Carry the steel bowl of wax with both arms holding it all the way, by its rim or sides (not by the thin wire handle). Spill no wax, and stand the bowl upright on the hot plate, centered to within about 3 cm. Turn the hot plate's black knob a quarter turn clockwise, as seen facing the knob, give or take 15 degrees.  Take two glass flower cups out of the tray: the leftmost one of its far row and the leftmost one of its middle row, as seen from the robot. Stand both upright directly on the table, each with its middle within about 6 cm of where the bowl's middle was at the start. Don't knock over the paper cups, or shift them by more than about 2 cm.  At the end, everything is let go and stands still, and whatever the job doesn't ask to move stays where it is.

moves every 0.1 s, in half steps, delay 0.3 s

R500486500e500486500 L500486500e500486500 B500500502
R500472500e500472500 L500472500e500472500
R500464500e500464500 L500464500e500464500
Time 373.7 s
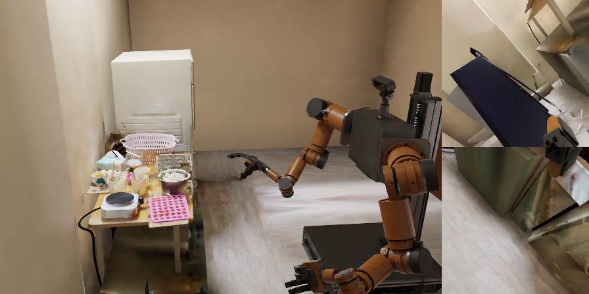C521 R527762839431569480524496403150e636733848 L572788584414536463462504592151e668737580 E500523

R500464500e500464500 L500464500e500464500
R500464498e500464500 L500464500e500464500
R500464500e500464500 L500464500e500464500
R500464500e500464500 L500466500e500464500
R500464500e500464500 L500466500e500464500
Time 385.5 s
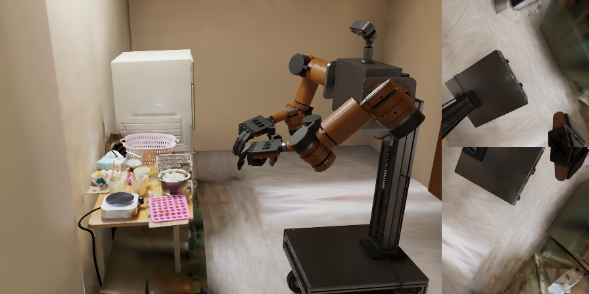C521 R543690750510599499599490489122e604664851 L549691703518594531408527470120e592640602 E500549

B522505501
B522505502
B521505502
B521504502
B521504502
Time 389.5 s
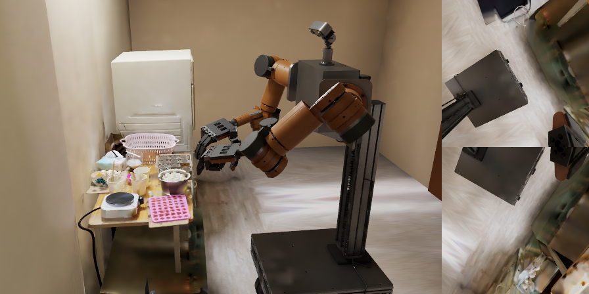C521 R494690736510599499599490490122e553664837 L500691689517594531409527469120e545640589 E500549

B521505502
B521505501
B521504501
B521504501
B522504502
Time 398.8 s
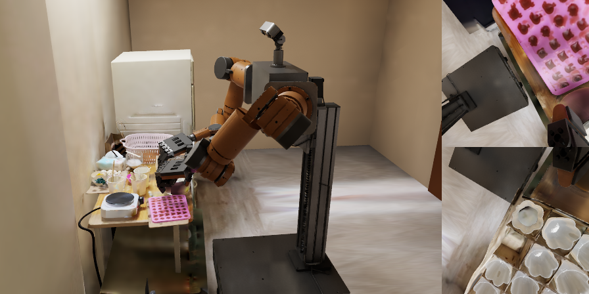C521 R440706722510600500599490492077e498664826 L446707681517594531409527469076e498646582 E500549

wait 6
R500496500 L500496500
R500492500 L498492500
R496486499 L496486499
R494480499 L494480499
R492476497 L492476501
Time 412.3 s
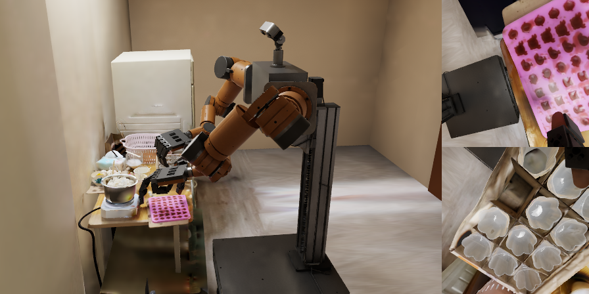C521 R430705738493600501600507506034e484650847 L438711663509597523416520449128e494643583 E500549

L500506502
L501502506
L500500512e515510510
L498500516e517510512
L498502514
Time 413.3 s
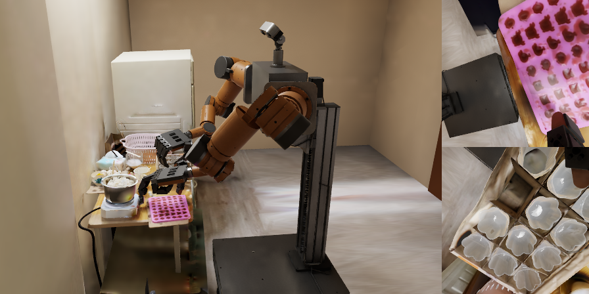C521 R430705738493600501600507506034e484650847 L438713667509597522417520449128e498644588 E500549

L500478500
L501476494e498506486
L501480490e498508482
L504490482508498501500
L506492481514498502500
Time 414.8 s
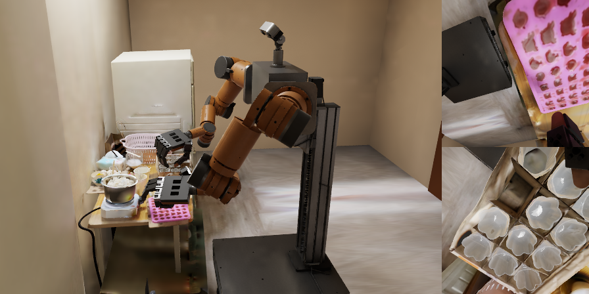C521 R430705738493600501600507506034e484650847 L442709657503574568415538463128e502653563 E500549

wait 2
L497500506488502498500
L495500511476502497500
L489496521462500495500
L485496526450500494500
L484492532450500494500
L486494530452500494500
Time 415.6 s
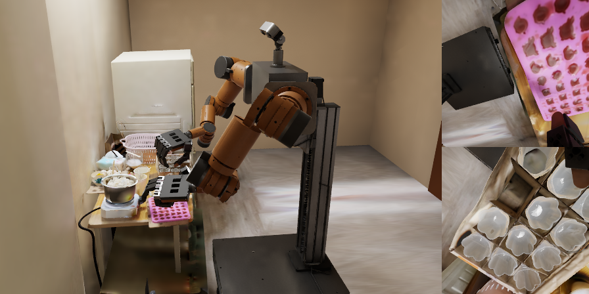C521 R430705738493600501600507506034e484650847 L442710657505583556415533458128e500652566 E500549

L491504521474500497500
L496510514
L499512504
L500510502
L500508502
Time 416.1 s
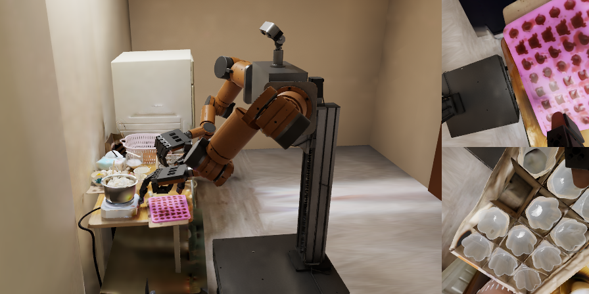C521 R430705738493600501600507506034e484650847 L439711663509597523417520449128e497646582 E500549

L502506502
L499502506
L499500508
L499498510
L498498512e511506507
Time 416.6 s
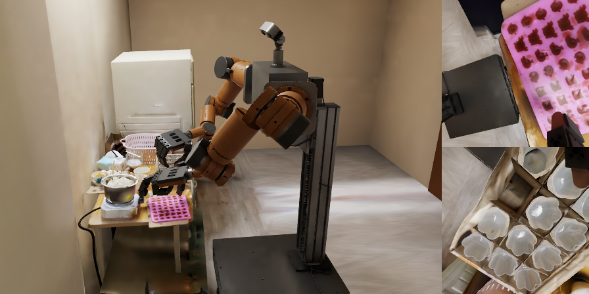C521 R430705738493600501600507506034e484650847 L439713664509597523417520449128e498646584 E500549

L499498510e513508508
L501502508
L501492506
L502484502
L499482494
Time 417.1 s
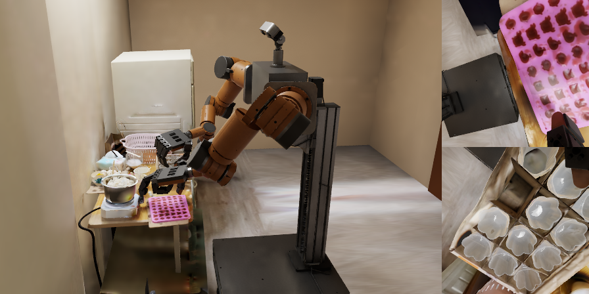C521 R430705738493600501600507506034e484650847 L438712667509597523417520448128e500647586 E500549

L499482490
L503484488508500501500
L508488487516500502500
L513494477530500504500
L516496470544500505500
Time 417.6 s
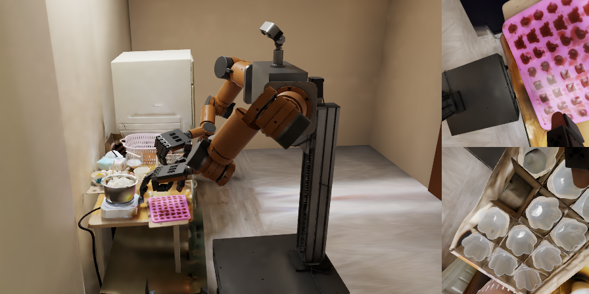C521 R430705738493600501600507506034e484650847 L439709666509597524417521449128e499647583 E500549

L514508466546500506500
L512518467544500505500
L509518475532500504500
L506514481520500502500
L503506490508500501500
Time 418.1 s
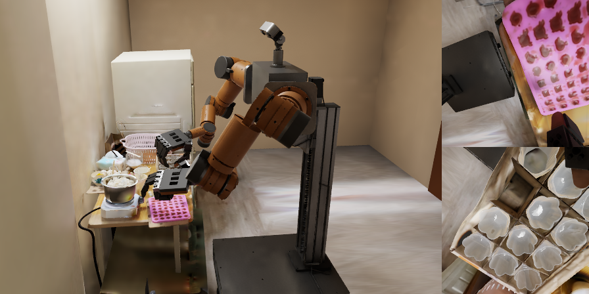C521 R431705738493600501600507506034e484650847 L441707661505582558415534459128e500652568 E500549

L502504496
hold
hold
R496508500 L504496497
R492516499500498500500 L509492493
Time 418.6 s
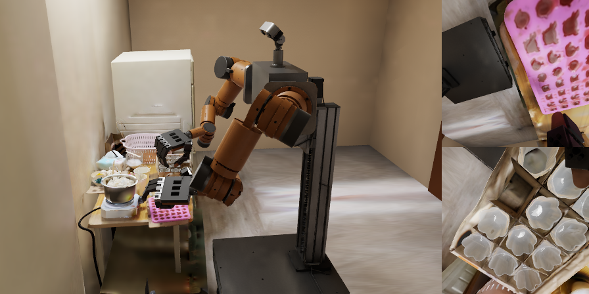C521 R430705738493600501600507506034e484650847 L443709657503574567415537463128e504655562 E500549

R496520500 L518486484
R498520500 L527482479
R500520500 L534478474
R500518500 L536474470
R500518500 L538474470
R500516500 L538474470
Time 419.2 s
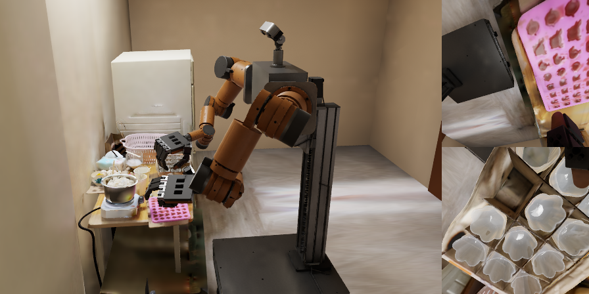C521 R430710738493600501600507507034e483651846 L447705654503574567415537463128e504655558 E500549

R500512500500500500492 L533476474
R500512500500500500492 L529478477
R498510500 L522484485
R498508500 L515490490e482488496
R500504500 L507496495e482488502
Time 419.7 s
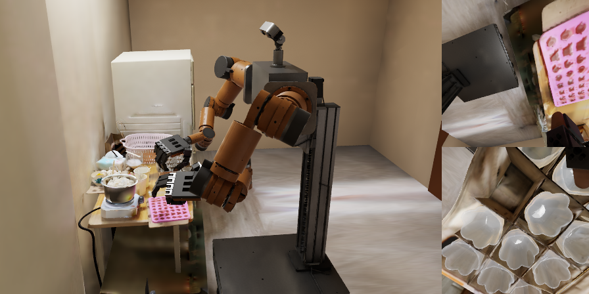C521 R429713738493600501600507507026e483651845 L457698646503574567415537463128e504654550 E500549

hold
hold
hold
R500502502500500500486
R500502502500500500486
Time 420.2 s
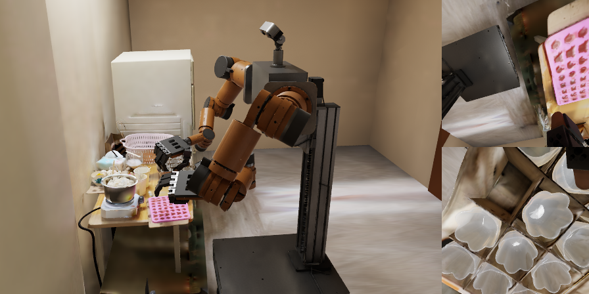C521 R429715737493600501600507507026e483651844 L459697644503574567415537463128e502653549 E500549

hold
hold
hold
hold
hold
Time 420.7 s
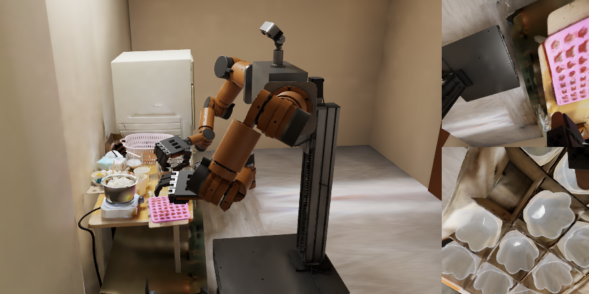C521 R429715738493600501600507507012e483651844 L459697644503574567415537463128e502653549 E500549

hold
R498496500
R496494500502498500500
R496488500
R498482500
R500484500
R500486500
R500492500
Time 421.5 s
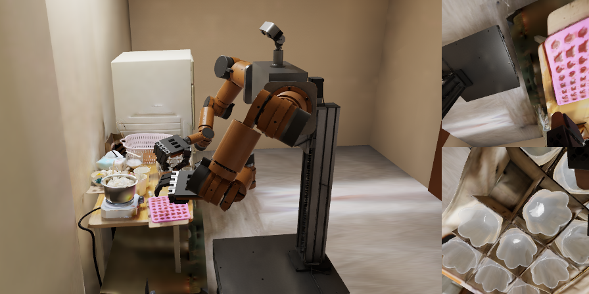C521 R429713738493600502599507508012e483651845 L459697644503574567415537463128e502653549 E500549

hold
hold
hold
R500500500500500500495
R500500500500500500495
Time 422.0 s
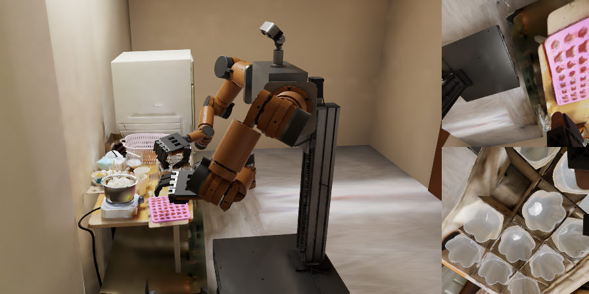C521 R429711738493600502599507508012e483650846 L459697644503574567415537463128e502653549 E500549

R500500500500500500496
hold
hold
hold
R500496500508500501509
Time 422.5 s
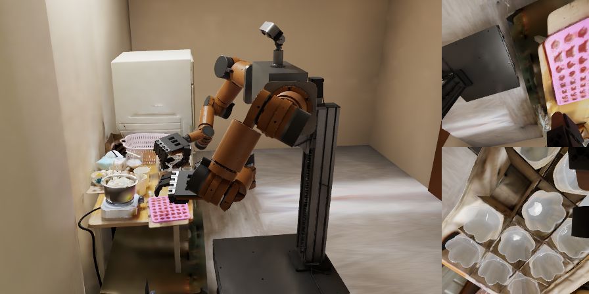C521 R429711738493600502599507508000e483650846 L459697644503574567415537463128e502653549 E500549

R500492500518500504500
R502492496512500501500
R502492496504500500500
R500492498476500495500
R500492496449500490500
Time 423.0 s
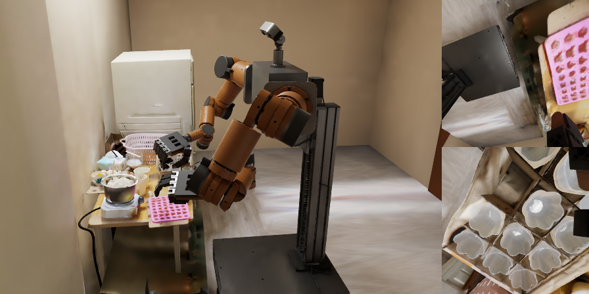C521 R429710738491599509599508508001e483651845 L459697644503574567415537463128e502653549 E500549

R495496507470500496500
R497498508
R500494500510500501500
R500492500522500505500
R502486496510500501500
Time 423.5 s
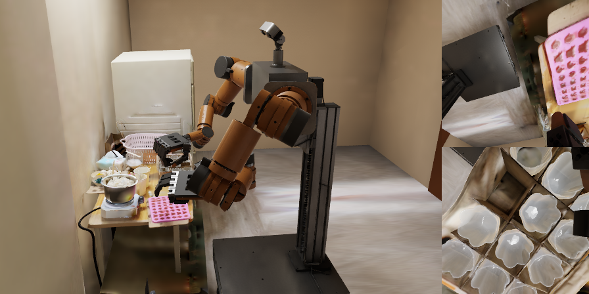C521 R429708737495599488600505507000e483649848 L459697644503574567415537463128e502653549 E500549

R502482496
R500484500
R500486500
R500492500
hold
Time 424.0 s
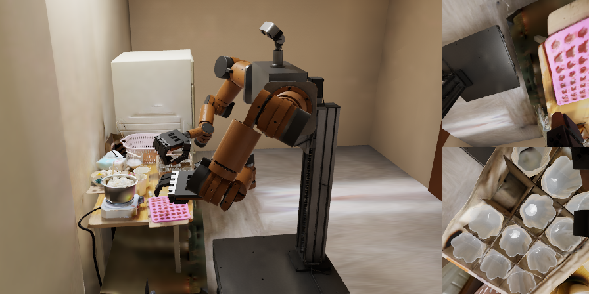C521 R429705737494600496600506507000e483649848 L459697644503574567415537463128e502653549 E500549

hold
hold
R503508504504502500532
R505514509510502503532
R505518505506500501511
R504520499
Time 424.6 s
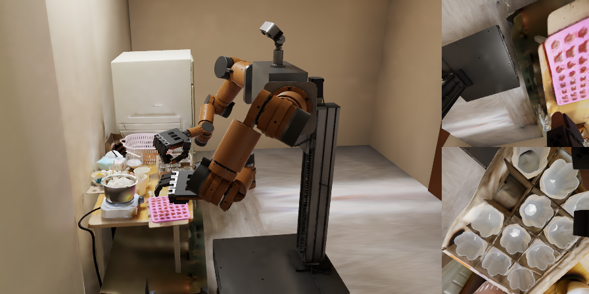C521 R429704738494600497600507507011e483649848 L459697644503574567415537463128e502653549 E500549

R502520500
R500520500
R500522500
R500522500
R500518500
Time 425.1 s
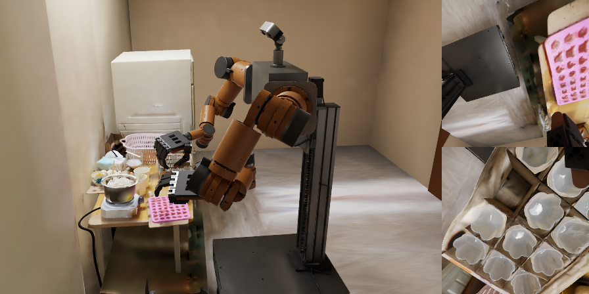C521 R430709738493600500600507507032e484650847 L459697644503574567415537463128e502653549 E500549

R500514500
R500514500500500500494
R500514500500500500494
R498510500
R498508500
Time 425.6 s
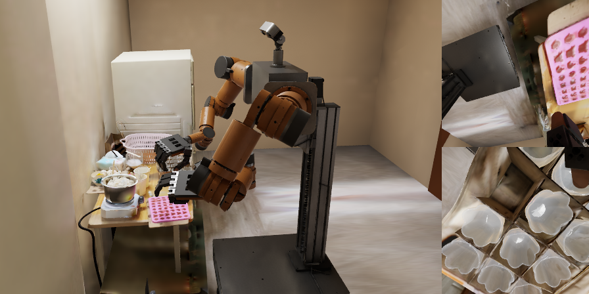C521 R430713739493600500600507507032e484651846 L459697644503574567415537463128e502653549 E500549

R500504500
hold
hold
hold
R500502500502500500486
